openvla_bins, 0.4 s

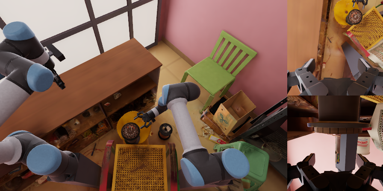R -50 230 1377, -83 48 -29, 56 71 -42, 85. L -405 -64 788, 1 51 86, 72 59 -36, 85. Camera 1588, 0 -51 -86

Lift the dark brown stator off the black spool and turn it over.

84 156 105 128 128 128 255 128 128 128 128 128 128 255
